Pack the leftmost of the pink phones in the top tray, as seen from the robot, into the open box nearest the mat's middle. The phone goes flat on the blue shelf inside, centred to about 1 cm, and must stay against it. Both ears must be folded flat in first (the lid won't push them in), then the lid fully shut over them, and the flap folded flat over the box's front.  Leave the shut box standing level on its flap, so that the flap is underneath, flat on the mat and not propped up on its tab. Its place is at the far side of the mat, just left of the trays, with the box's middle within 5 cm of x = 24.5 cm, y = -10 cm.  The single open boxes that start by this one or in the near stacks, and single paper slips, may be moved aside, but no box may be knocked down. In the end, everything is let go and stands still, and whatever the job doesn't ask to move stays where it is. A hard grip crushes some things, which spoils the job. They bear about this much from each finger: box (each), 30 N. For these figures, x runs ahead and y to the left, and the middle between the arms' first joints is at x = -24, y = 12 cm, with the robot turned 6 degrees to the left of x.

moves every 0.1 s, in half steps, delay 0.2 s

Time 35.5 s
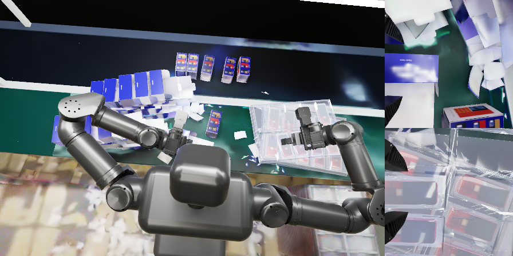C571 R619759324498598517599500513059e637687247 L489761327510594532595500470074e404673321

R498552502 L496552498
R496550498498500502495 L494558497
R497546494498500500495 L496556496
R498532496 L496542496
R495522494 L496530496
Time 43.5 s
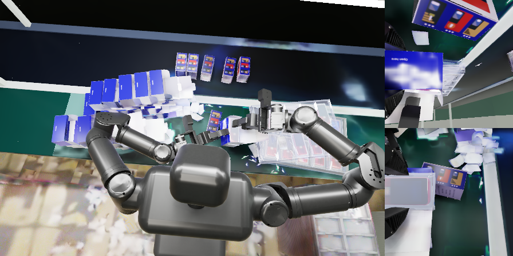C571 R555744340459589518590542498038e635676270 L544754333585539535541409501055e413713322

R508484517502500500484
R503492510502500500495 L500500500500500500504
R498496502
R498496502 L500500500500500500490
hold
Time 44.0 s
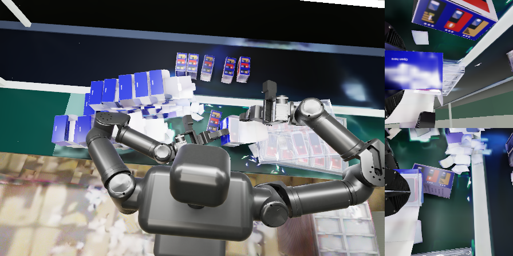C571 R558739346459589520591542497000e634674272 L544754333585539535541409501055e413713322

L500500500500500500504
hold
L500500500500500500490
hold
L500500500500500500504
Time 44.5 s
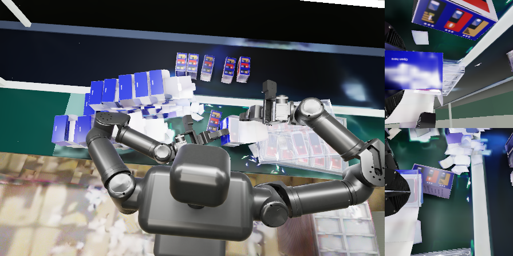C571 R558739346459589521591542498000e633674272 L544754333585539535541409501055e413713322

R500500522
R501500544 L500500500500500500490
R500508554
R500516556 L500500500500500500504
R491530531
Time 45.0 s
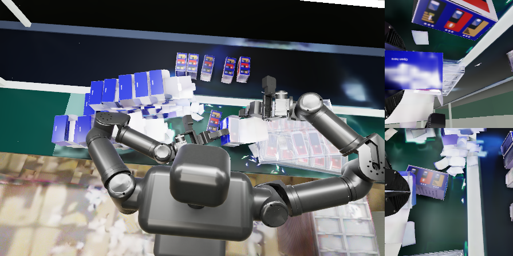C571 R558738352459589521590543498000e632672276 L544754333585539535541409501055e413713322

R487540507 L500500500500500500490
R488534479
R492522463 L500500500500500500504
R498512462
R498510464 L500500500500500500490
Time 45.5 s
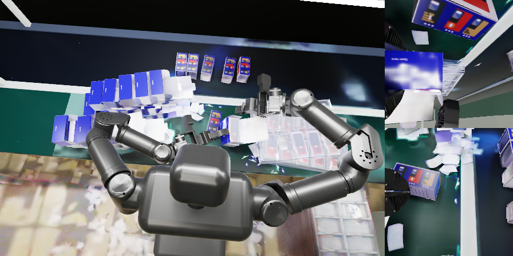C571 R555744356459589521591542498000e630672282 L544754333585539535541409501055e413713322

R499506476
R498506484 L500500500500500500504
R501504492
R502504496 L500500500500500500490
R502504498
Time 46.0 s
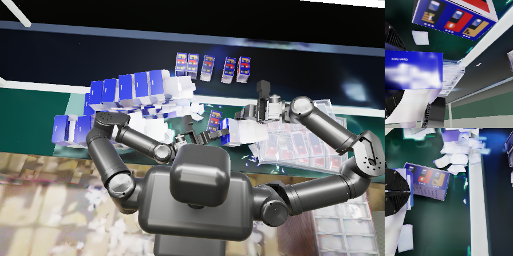C571 R554745350459589521591542498000e632673278 L544754333585539535541409501055e413713322

R502504498 L500500500500500500504
R502504498
R502504498 L500500500500500500490
hold
L500500500500500500504
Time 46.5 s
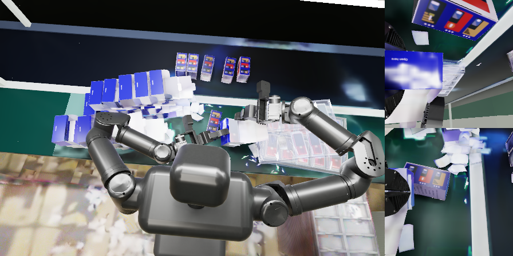C571 R554745350459589521591542498000e632674277 L544754333585539535541409501055e413713322

hold
L500500500500500500490
R497508492
R494514485 L500500500500500500504
R490520483
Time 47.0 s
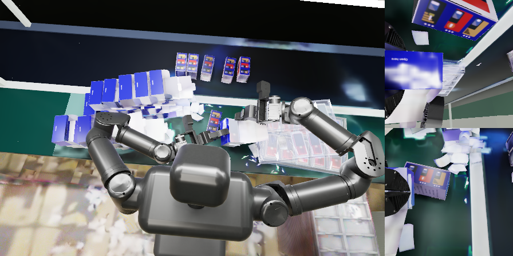C571 R554746349459589521591542498000e632674277 L544754333585539535541409501055e413713322

R489522487 L500500500500500500490
R491514491
R495506494 L500500500500500500504
R506484483
R513468468 L500500500500500500490
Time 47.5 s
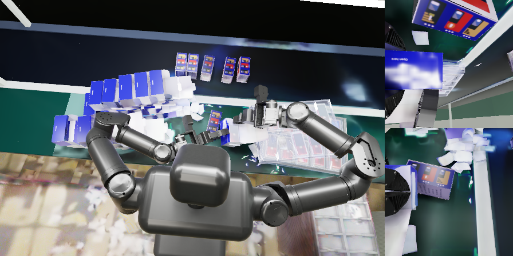C571 R553749347459589521591542498000e633675275 L544754333585539535541409501055e413713322

R515458448
R513458430 L500500500500500500504
R507462419
R505466415 L500500500500500500490
R503476413
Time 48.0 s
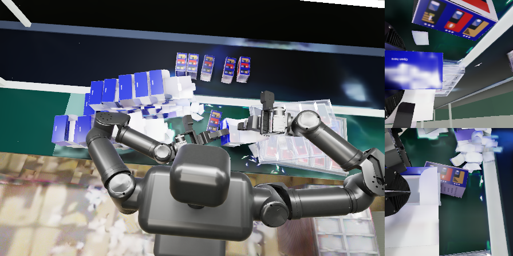C571 R557742334460589520591542497000e636679263 L544754333585539535541409501055e413713322

R499484416 L500500500500500500504
R492498430
R488510445 L500500500500500500490
R483524476
R480536498 L500500500500500500504
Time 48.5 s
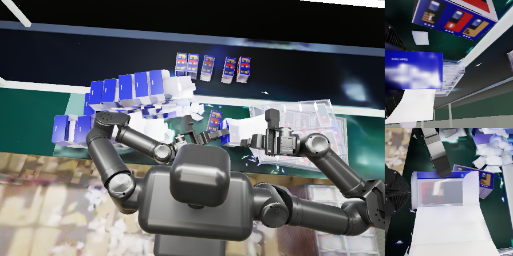C571 R557739315459589521591542497000e637688245 L544754333585539535541409501055e413713322

R488526521
R494512535 L500500500500500500490
R499508544
R499510542 L500500500500500500504
R498514534
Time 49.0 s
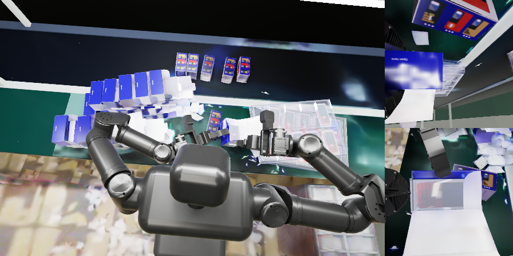C571 R554745318459589521591542498000e637687248 L544754333585539535541409501055e413713322

R495518529 L500500500500500500490
R492520519
R491522513 L500500500500500500504
R497514506
R500506502 L500500500500500500490
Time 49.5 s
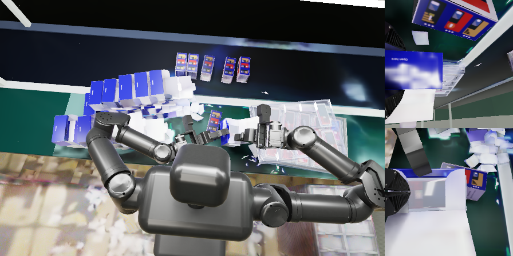C571 R552748325459589521591542498000e637683257 L544754333585539535541409501055e413713322

R511480507
R522460514 L502498500500500498504
R516466518
R507486511 L498502500500500500490
hold
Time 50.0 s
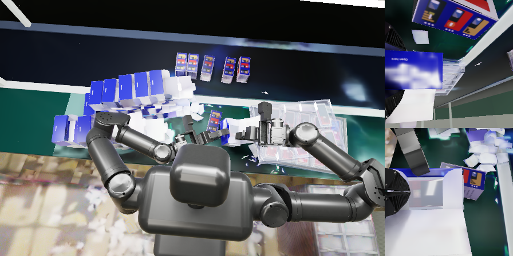C571 R554745327459589520591542498000e637682258 L544754333585538535540409501055e413713322

L498502502500500500504
hold
L500502500500500500490
hold
L500500500500500500504
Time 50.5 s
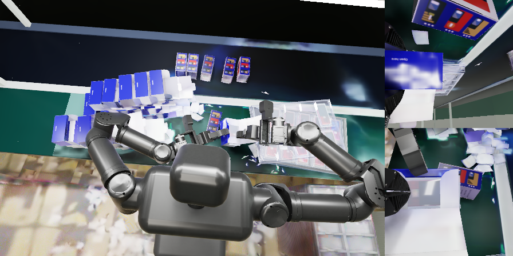C571 R555744327459589521591542498000e637682257 L544754333585538535541409501055e412713322

hold
R508496503501500506504
R517494506501502510500
R538486512504504518500
R550476513507504525500
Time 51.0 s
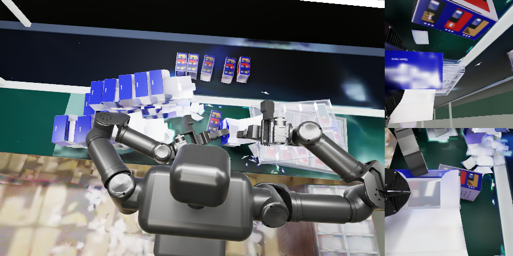C571 R556744327457588521589545498000e637683256 L544754333585538535540409501055e412713322

R560456518505506530514 L500496500
R558438518503504530506 L500494500500500498500
R558426520503504532505 L500490502
R556422518501504532500 L500490502500502496500
R558426516501506532500 L502488500499502494500
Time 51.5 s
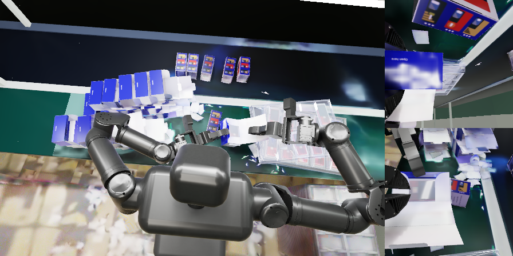C571 R567733330437574524576565498006e637688246 L544754333586538535540408501055e412713321

R556432516501504532500 L500486504501500494500
R560450514501504530510 L502482504501502494500
R562466511501506528510 L502480504501504492500
R565488507501506528521 L503472506501504488500
R565500507501506528516 L501470508501504488500
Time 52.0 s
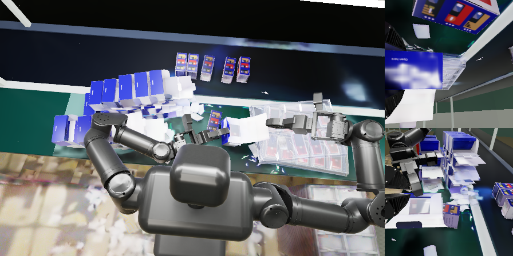C571 R581716332419552527554584498009e637688247 L544751333588534533535406501055e410712321

R547514505501506528526 L503466506500504486500
R528522503501506528519 L503466508500504486500
R500542496501506530532 L503464508500504486500
R482558498501506532524 L503464508500504484500
R471572493502504534536e498514482 L503462508500504484500
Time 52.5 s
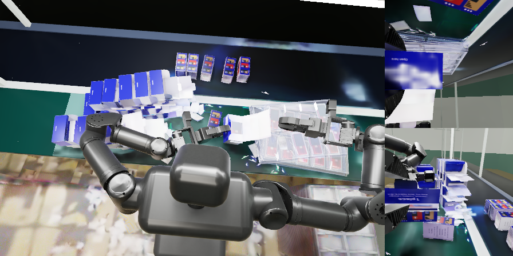C571 R592718334410529532530596498041e637689248 L545744334593523529524403500055e407711319

R471572493504504534526e499500494 L503464508500504484500
R461566490501502526531 L503468506500504486500
R451552493500500522520 L503476506499504490500
R434520499500500518512 L501484506499502494500
R420504501498498514505 L500488504
